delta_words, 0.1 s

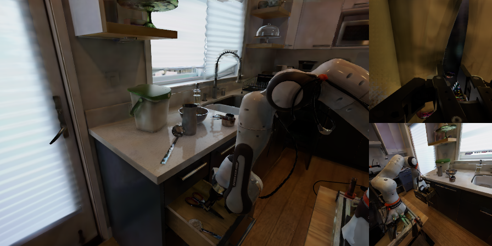R 128 706 669, -24 95 22, -68 0 -74, 24. Camera 417, 0 36 93, 100 -1 0

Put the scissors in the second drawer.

R right 4 down 1 near 6 tipright 1 close 24
